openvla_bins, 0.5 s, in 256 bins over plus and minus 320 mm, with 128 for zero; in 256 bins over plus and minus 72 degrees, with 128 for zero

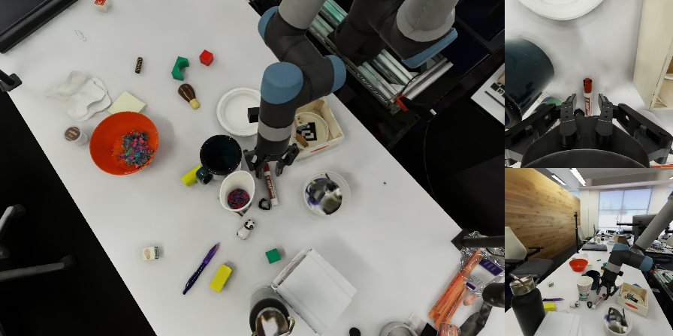R 42 9 803, -5 61 79, 98 -14 16, 42. Camera 806, 0 -28 -96

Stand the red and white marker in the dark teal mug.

128 129 129 128 128 128 74
